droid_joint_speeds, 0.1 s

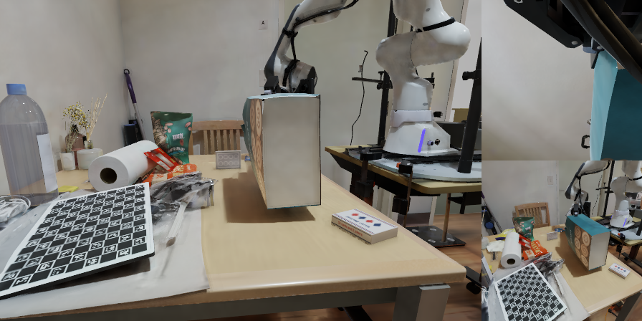R joints 29 28 -45 -144 116 76 -65, 528 112 243, 53 84 4, -2 6 -100, 5. Camera 694 808 230, -14 -97 -21, -99 14 -1

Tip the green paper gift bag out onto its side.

[0.00, 0.01, 0.01, 0.00, 0.01, 0.00, 0.00, 1.00]
